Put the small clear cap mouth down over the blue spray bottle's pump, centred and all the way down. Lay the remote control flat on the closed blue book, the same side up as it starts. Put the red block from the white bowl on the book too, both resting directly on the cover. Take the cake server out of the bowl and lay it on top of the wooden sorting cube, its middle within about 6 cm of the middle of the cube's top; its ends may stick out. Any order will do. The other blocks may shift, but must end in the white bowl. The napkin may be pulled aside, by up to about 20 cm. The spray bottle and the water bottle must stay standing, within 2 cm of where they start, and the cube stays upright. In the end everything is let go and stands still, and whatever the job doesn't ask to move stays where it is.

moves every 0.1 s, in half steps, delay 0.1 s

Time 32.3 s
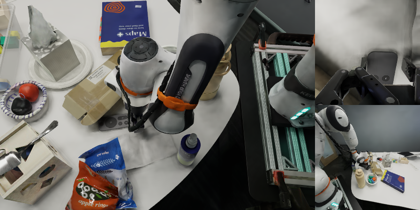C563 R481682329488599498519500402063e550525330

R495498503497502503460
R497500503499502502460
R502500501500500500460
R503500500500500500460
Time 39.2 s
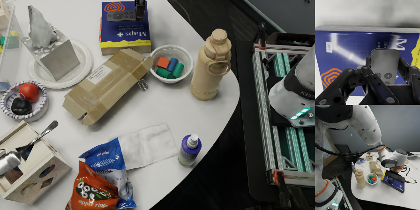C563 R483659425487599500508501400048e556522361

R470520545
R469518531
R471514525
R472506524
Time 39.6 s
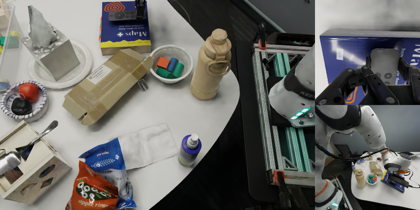C563 R482666431487599499508500400048e552527365

R474500522
R472496521
R473492519
R473486519
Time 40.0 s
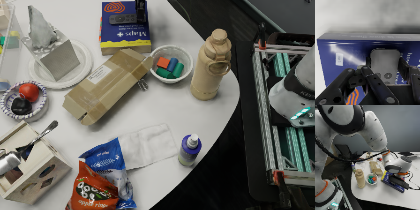C563 R482670432488599498508499400048e550530367

R475490518
R476494516
R477498515
R477500515
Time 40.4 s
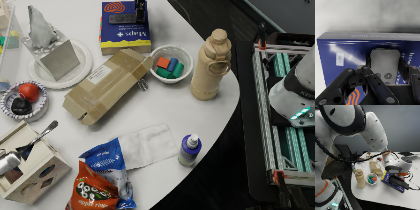C563 R482670433488599497508498400048e550531368

R477500515
R477500515
R477500515503502503519
R477500515503502503518
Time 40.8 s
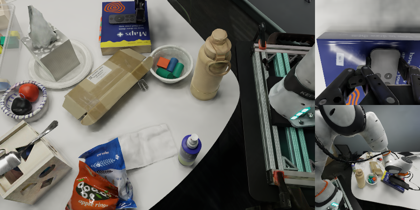C563 R482670433487599497508498400048e550531368

R480500515503502503518
R479496516503500503512
R482494516
R488492511
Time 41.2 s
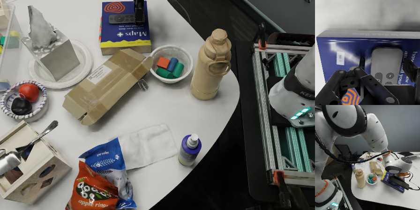C563 R480671433487599498509499400066e549532368

R492492506
R497492503
R500492500
R501492498
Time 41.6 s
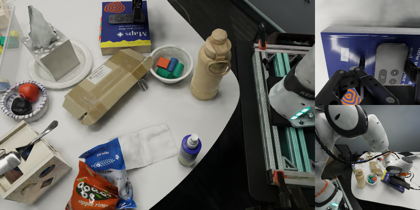C563 R479671435486599499509500400066e548533369

R503492497
R503492497
R503494497
R503494497
R503494497
R503494497
R503494497
R504496495
R505498497
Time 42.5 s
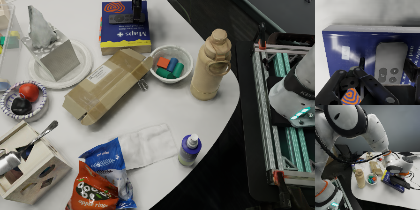C563 R478671435486599499508500400066e548533369

R507500495
R507500495
R507500495
R504500495
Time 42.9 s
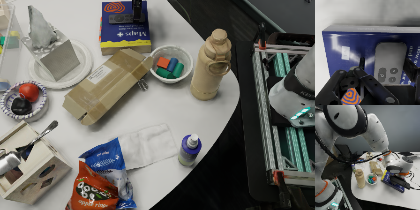C563 R478671435486599499508500400066e548532369

hold
hold
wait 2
R501478498
R500458497
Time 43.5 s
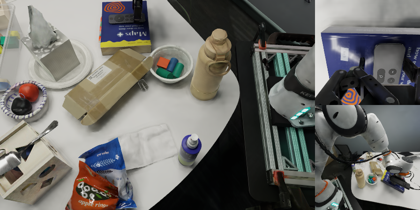C563 R479670434486599498508499400066e549531368

R513436472500508497484
R529420446501514496484
R540438421501518493487
R548458405501520493500
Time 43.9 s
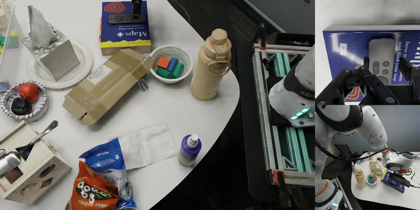C563 R480663431487599499504499400052e552527365

R552480400499520492500
R543492427502516494500
R541494435504516495500
R538494438505518497500
